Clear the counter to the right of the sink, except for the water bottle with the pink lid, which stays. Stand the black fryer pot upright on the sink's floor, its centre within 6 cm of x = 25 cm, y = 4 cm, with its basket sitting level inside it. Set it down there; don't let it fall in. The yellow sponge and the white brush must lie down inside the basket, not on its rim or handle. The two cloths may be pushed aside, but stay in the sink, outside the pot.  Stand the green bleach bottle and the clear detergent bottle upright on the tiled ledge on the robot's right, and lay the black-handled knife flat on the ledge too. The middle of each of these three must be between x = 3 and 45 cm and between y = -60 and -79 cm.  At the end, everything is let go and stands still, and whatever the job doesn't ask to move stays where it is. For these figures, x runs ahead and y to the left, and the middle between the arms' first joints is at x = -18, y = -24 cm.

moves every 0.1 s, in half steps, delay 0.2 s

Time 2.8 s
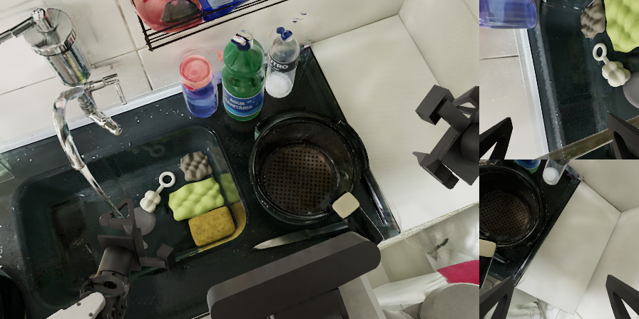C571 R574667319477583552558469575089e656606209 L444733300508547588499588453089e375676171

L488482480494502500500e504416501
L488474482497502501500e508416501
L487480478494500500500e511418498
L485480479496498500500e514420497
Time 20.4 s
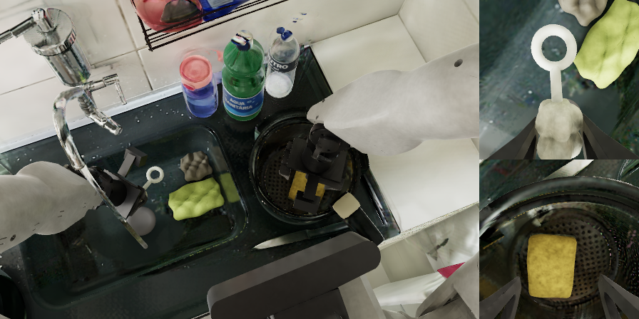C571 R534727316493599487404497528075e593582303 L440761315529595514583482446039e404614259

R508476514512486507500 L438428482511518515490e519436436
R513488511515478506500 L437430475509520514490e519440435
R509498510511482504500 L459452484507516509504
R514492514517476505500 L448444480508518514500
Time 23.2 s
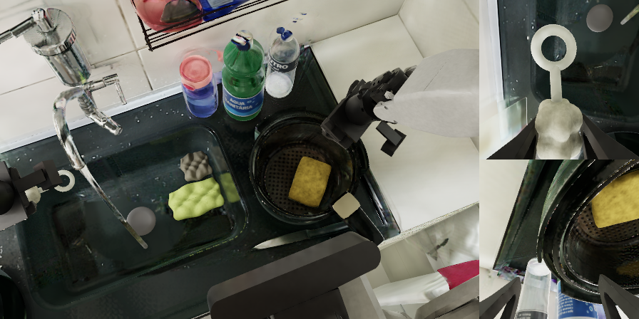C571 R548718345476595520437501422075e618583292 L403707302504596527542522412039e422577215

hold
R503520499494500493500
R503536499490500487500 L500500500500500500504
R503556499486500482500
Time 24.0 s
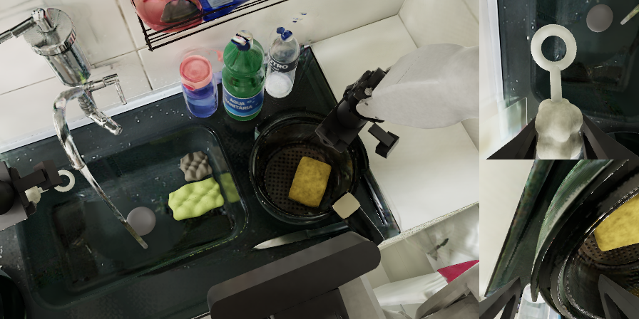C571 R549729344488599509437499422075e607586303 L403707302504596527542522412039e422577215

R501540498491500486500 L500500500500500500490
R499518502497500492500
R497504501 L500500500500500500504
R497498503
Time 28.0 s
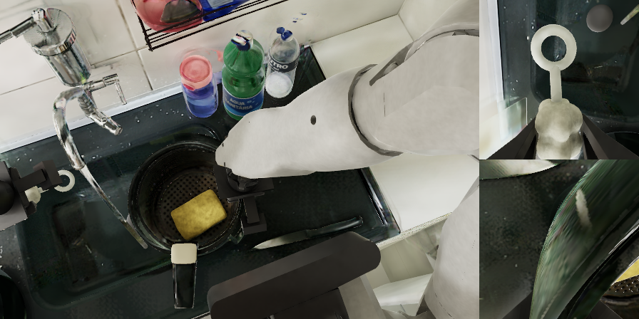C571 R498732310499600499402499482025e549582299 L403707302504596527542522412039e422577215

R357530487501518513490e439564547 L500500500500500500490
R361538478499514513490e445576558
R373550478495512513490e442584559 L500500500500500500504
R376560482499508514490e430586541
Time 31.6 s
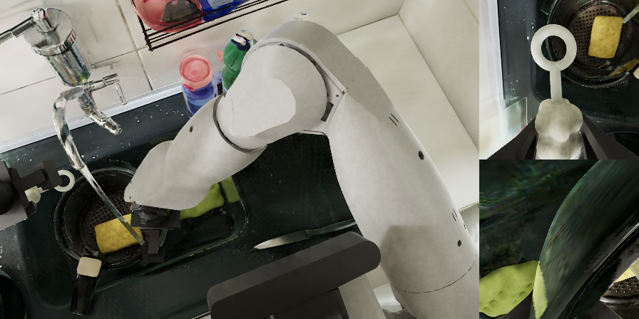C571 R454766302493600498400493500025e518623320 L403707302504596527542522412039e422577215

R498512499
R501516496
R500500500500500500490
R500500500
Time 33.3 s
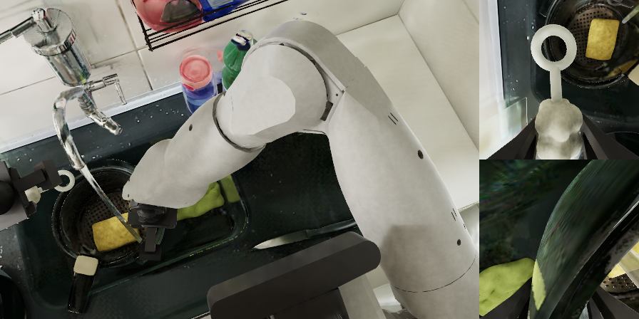C571 R452766303491600499400491501047e519623320 L403707302504596527542522412039e422577215

R516402502502508501500 L508516501
R535404503502516501500 L514530503
R570420497501530498500 L528560505500500500490
R590430495499540497500 L542584503
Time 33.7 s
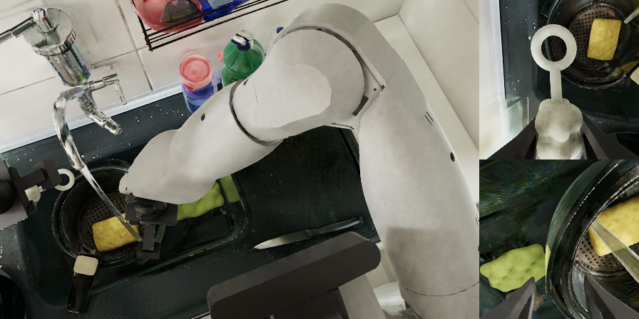C571 R455750302492600499400492504047e527612318 L403708303504596528542524412039e422578216

R605436490498546499500 L555608502496500499504
R609436489500548500500 L555614502
R567458494500528500500e563456486 L538580496494500498500
R567466494500530500500e563460482 L528578494494500498500
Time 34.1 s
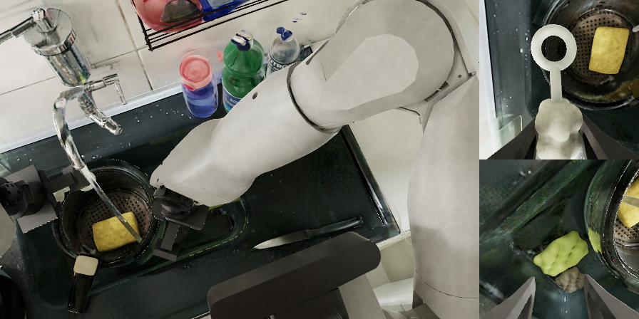C571 R474738300494600500406495532047e543600318 L410723306502596529542526413039e417583226

R539480498502520501500 L513548501
R578476488497528497500 L520566504
R548482499500522500500 L516554498
R577486496498530499500 L515570500
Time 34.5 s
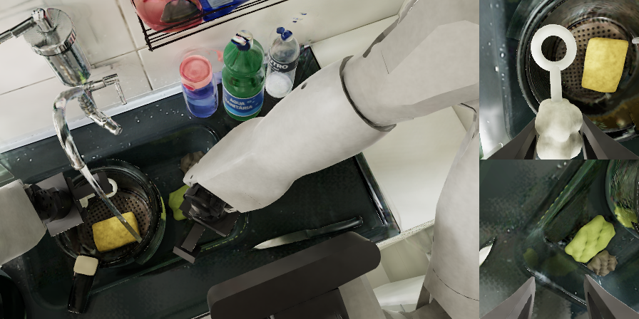C571 R487732298495600500413496550047e556593316 L416736306503596528541524412039e413590238

R599490494500540500500 L509588499
R629500488497546497500e599484494 L504598501
R630506491497546497500e600488492 L500602494
R621514494499542497500 L496586494e464570542
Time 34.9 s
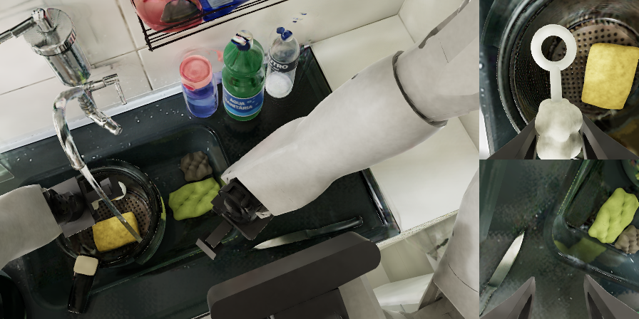C571 R504731297497600501428497570047e569591316 L418749308503596528542525412039e409598247

R620522491498542499500 L494574500e470564533
R611524490498540499500 L497554497
R599522487496534499500 L496538499
R580516493498528499500e564504491 L500518500
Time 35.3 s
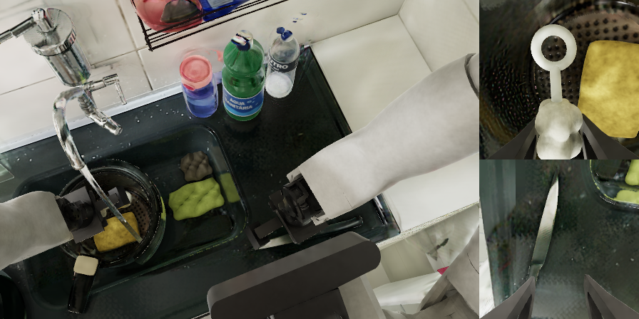C571 R529735296499600501453499588047e588591316 L417765308504596527542523412039e403611255

R564512495500524500500e553502486 L501506503
R539506498501516503500
R526504499499510502500
R511502500
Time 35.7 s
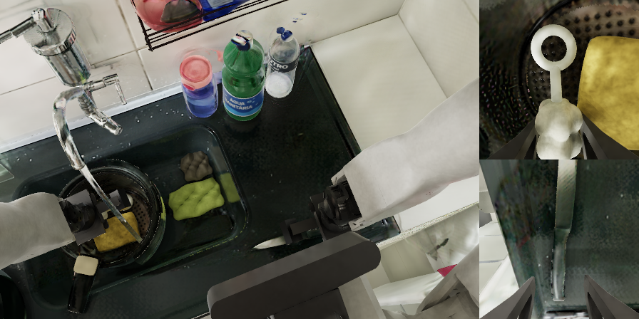C571 R545739294501600500471501596047e600593315 L417769307504596526542522412039e402614258

hold
hold
hold
R497498501
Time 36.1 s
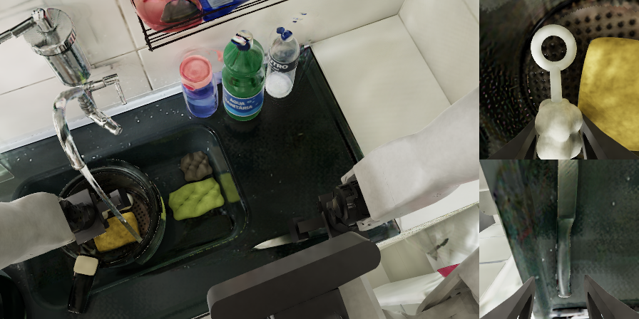C571 R548739294501600499474502597047e603594315 L417769307504596526542522412039e402614258

R499510502
R499524504
R501536503
R504544500498498499500
R506544502
R508544501
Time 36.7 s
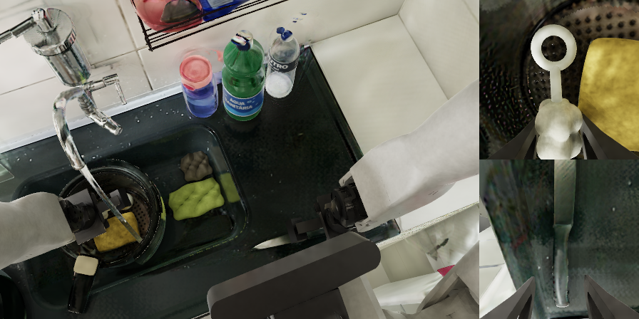C571 R547744295499600500474500596047e601598319 L417769308504596526542523412039e402614258

R506534502501498498500
R504526500
R503514497
R503506499
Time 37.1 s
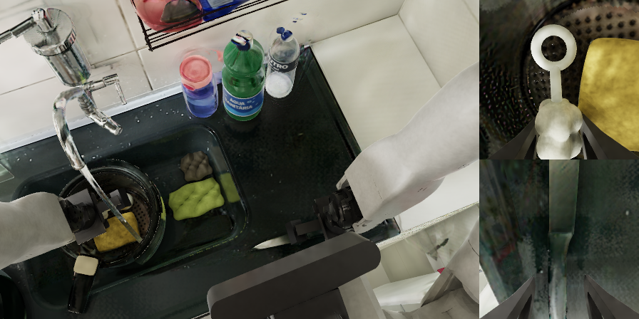C571 R548751295500600500473500596047e597604326 L417769308504596526542523412039e402614258

hold
hold
R501500503500500500460 L500500500500500500514
R501500503500500500460 L500500500500500500512
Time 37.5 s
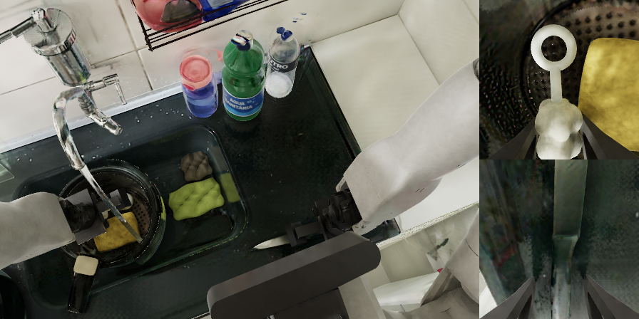C571 R548752295500600500472500596047e596606327 L417769308504596526542523412039e402614258

R501502503500500500467 L500500500500500500508
R500500500500500500480
R500500500500500500480
R500500500500500500480
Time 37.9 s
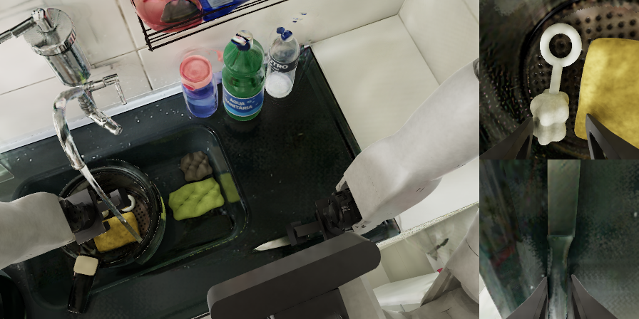C571 R548752295500600500472500596021e596605327 L417769308504596526542523412050e402614258

R504484501 L501484498
R507466505 L503468497
R512444518502496501490 L505436498
R518432524502492501490 L505414498
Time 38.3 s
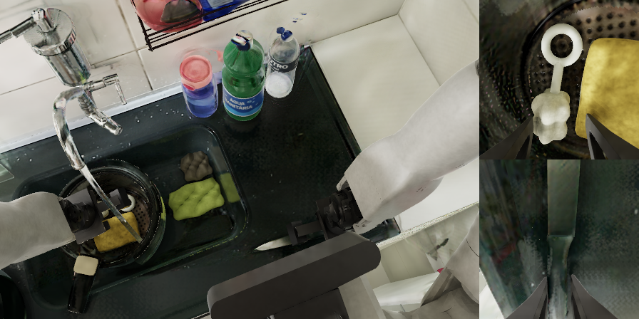C571 R549752295500600499472501596021e597605327 L417768308503596527542523412050e402614258

R533446543502480501490e556434412 L501396496
R541458559503470503490e547442418 L498392499
R530476544504480501490e529466447 L498426499
R536486561506470502490 L493426497
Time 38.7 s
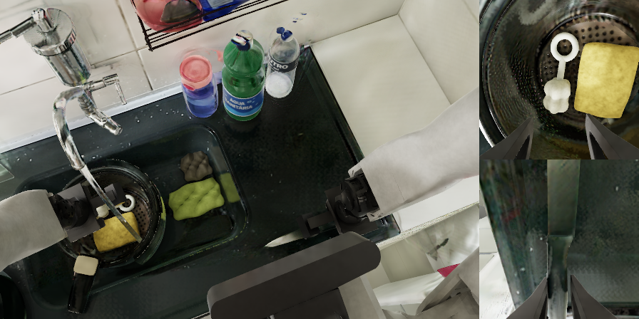C571 R554742299501600498463502593021e605593313 L418752306504596526542522412050e406601248

R522496537501476503490 L492454493
R550498554501470498490 L488436487
R523496541502474501490 L494450498
R549496562501470498490 L489444496
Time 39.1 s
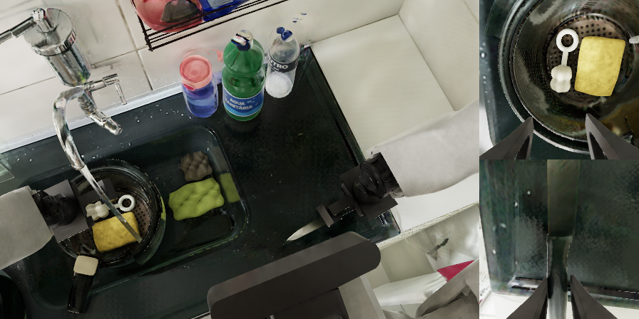C571 R561740308499600499446501584021e609588305 L416740305504596526542522412050e410592238

R556496578499452502490 L490442494
R581496596501446498490 L491452490
R571492603504444501490 L494458500
R569494593502448501490 L498480499
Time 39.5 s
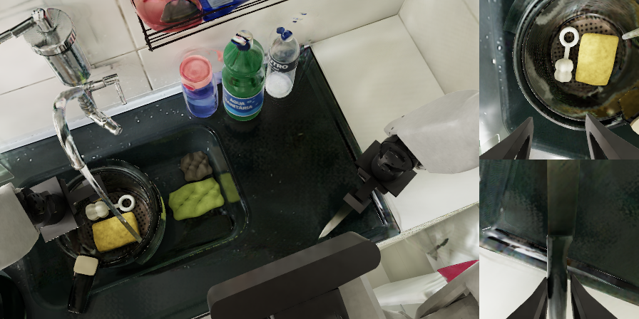C571 R572740321500600498424501565021e610586302 L414730303504596526543522412050e413587230

R568498589502452501490 L501494498
R556506576501458503490
R550516565501466503490 L503500497
R541534544499480502490
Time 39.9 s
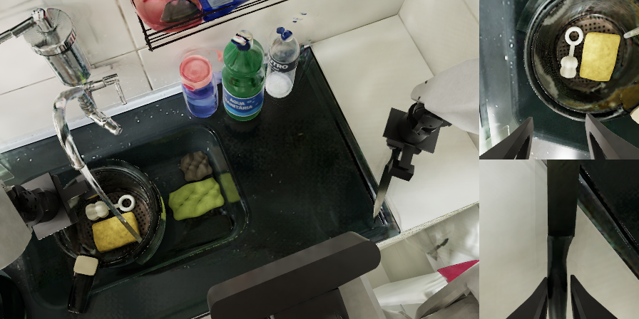C571 R586739340500600500405500532021e613587301 L414726304503596528542524413050e415584227

R531548529499492502490
R520546514
R513536505
R504518501
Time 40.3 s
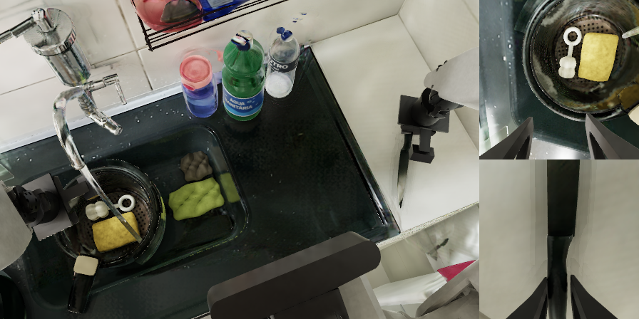C571 R594745350500600500402500519021e618592306 L414726303503596527542523412050e416584227

R499506502
hold
hold
hold
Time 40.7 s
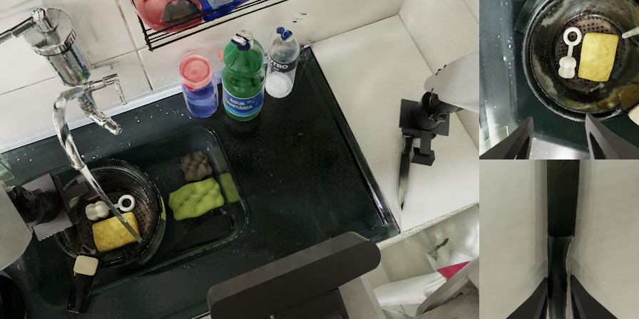C571 R596748349499600499402500519021e619595308 L414726303503596527542523412050e416584227

hold
R498502499500500500540
R498502499500500500540
R496484499500500500540
R494466498500500500540
R481436499503498499529
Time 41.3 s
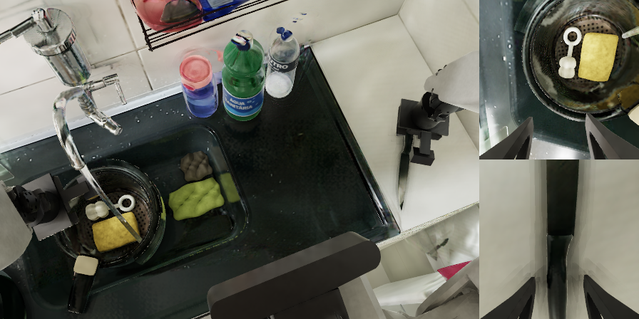C571 R596748350499600499402499519054e619595308 L414726303503596527542523412050e416584227

R469418496507498498516
R443418497519496497500
R418426500527494496500
R393440494534492496500
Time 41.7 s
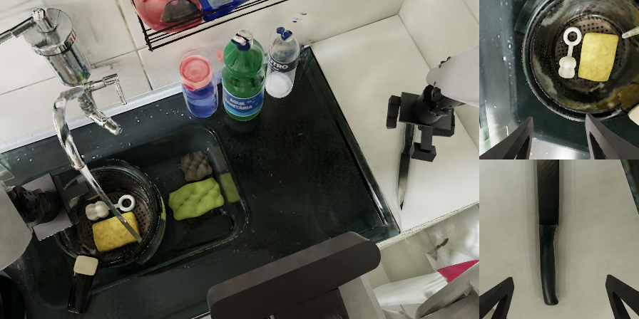C571 R591737349499600503402499519089e616588301 L414726303503596527542523412050e416584227

R387452492536492495500
R384458489536492495500
R386458490537492493500
R388458490539494494500
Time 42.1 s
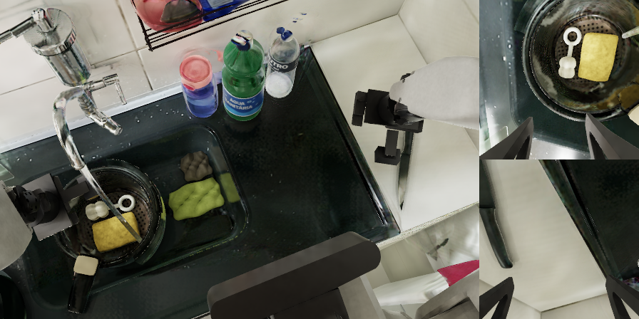C571 R569725350500596528401496513089e606579293 L414726303503596527542523412050e416584227

R388460490539492494500
R390464489537492493500
R390466491538494491500
R387466492538494491500
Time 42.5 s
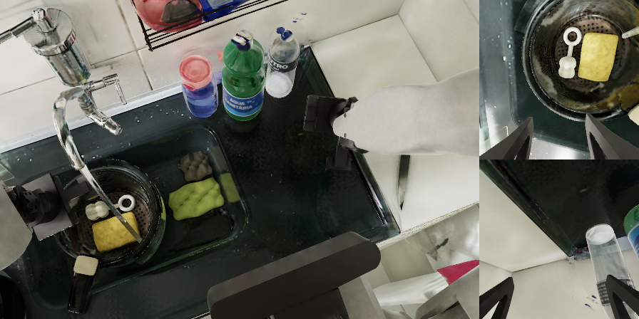C571 R544715349500584555400495507089e589574291 L414726303503596527542523412050e416584227

R385466492538492491500
R394472497531494493500
R399478499524494494500
R418490502514498497500
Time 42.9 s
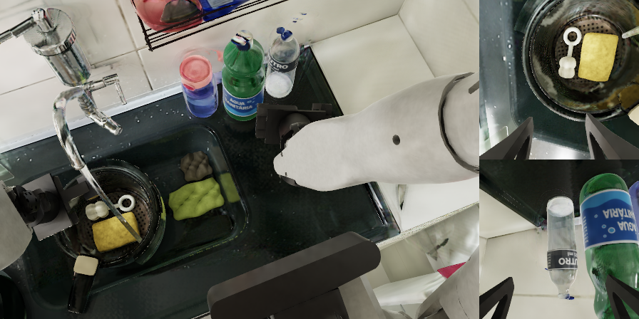C571 R521707348500566575400498501089e566573290 L414726303503596527542523412050e416584227

R433498502508500497500e451516509
R455504500e476516518
R468506500
R485504500
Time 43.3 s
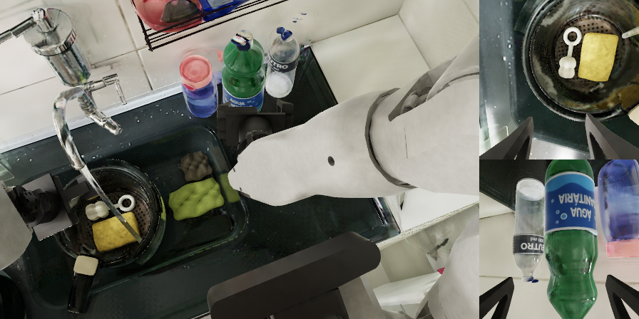C571 R506704348500559581400500500089e552575288 L414726303503596527542523412050e416584227

hold
hold
hold
hold
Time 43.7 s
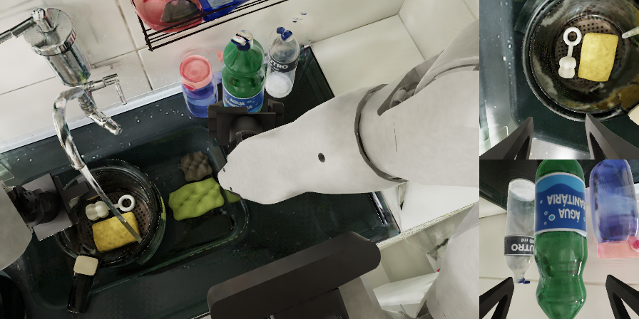C571 R502704348500559581400500499089e551576290 L414726303503596527542523412050e416584227

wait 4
R501500513
R501500526
R501500548
R501502558e521514538
R499502562e527518545
R503504563
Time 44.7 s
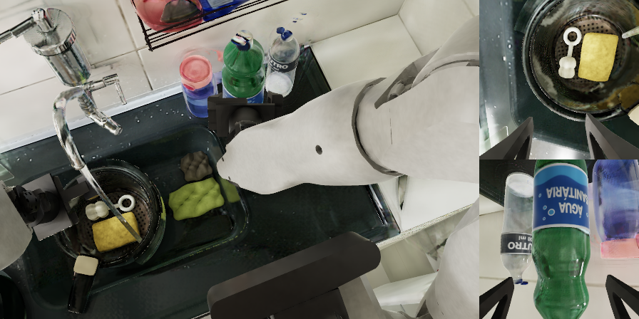C571 R501704354500558581400501499089e551577292 L414726303503596527542523412050e416584227

R504504560
R500502554
R498502538e521514530
R500502528e525514529
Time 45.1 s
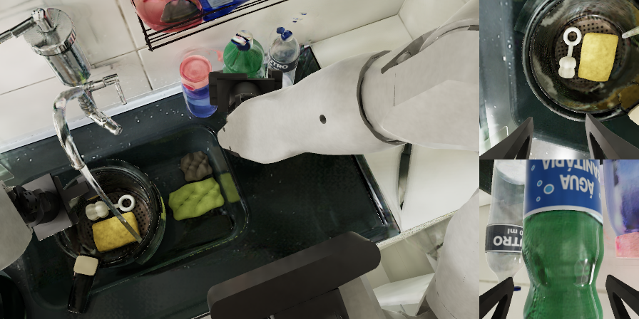C571 R502704366501559581400501500089e554580299 L414726303503596527542523412050e416584227

R505504515
R504504506
hold
hold
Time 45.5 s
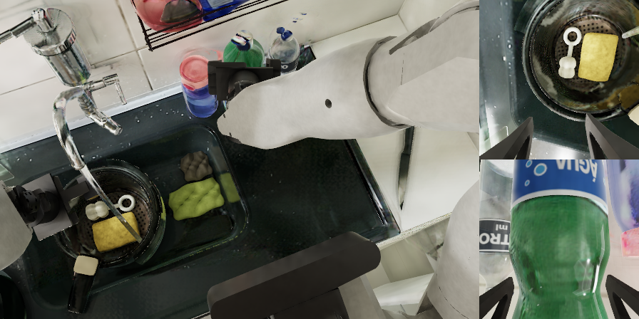C571 R501705371500559581400500500089e557582303 L414726303503596527542523412050e416584227

R502500501498500499460
R502500501498500499460
R502500501500500500460
R502500501500502500460
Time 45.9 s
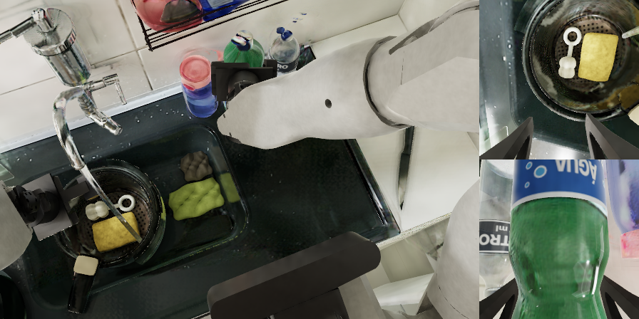C571 R501705371500559580400501499074e557582303 L414726303503596527542523412050e416584227

R502500501500502500460
R502500501500500500460
R501488492
R503478482
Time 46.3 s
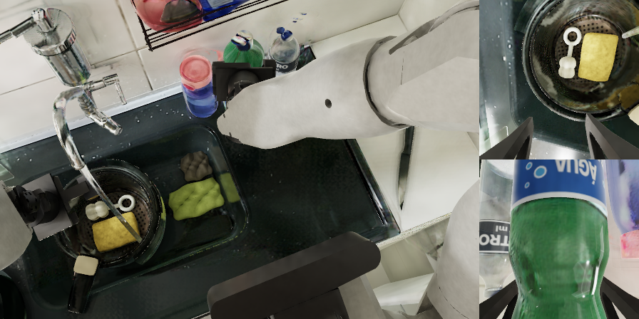C571 R501705371500560580400501499072e557582302 L414726303503596527542523412050e416584227

R512466468
R515454461
R534456464505502504490e548470465
R547458469509502506490e554472465
R570466469509504504490
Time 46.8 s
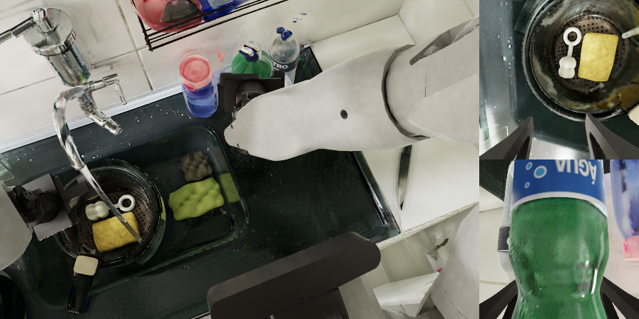C571 R506703362502563578400503500072e561578298 L414726303503596527542523412050e416584227

R589472466507504503490
R596472484507502503490
R594472500507502505490
R587474530507500505490
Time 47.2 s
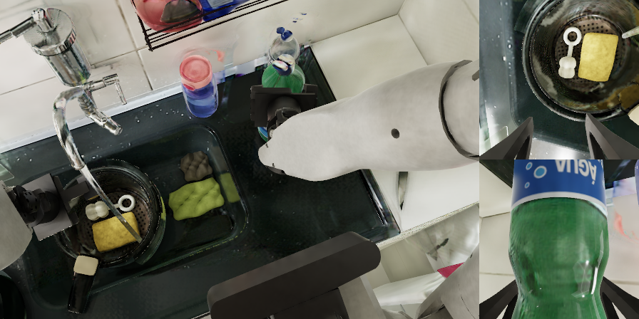C571 R522701354505562579400503503072e572574292 L414726303503596527542523412050e416584227

R585478546507498505490e550486466
R580478566509500506490e538492474
R576476575508502501490
R564476589507500503490
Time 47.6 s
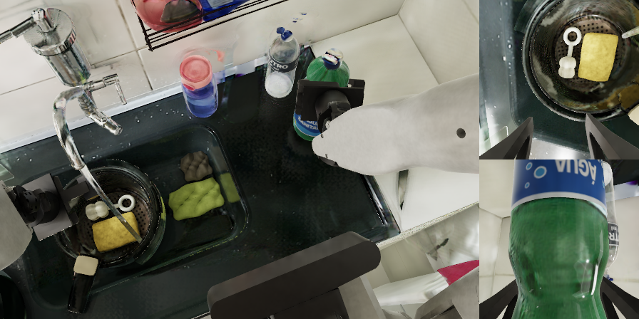C571 R543700359505562578400502504071e585572288 L414726303503596527542523412050e416584227

R556474599509500506490
R553474607511504504490
R551478606510506502490e505514526
R545480604508504501490e500514528
